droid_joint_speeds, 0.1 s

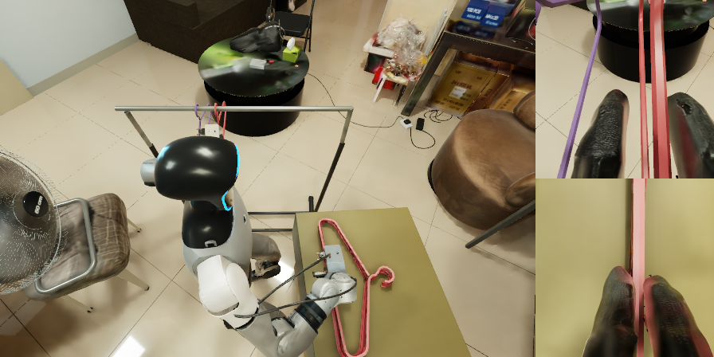R joints -33 -32 35 1 -10 38 68, 290 -70 785, 9 48 -87, 100 -7 7, 6. L joints 74 30 29 -32 -68 -17 52, -21 456 876, 9 94 -32, 100 -10 -1, 21. Camera 73 -269 1584, 8 58 -81, 99 -14 0

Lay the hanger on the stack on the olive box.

[0.00, 0.01, 0.00, 0.03, 0.00, -0.03, -0.01, 1.00, 0.06, 0.00, 0.02, -0.09, -0.01, 0.01, 0.06, 0.81]
